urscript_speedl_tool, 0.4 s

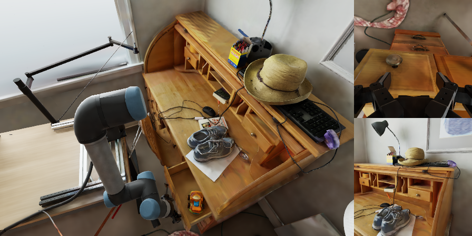R -8 1036 217, 36 91 21, -49 0 87, 76. Camera 1139, 0 78 63, 100 0 0

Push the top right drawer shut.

speedl(in_tool([-0.190, -0.020, 0.088, 0.00, 0.00, 0.00]), a=5)
rq_move(27)
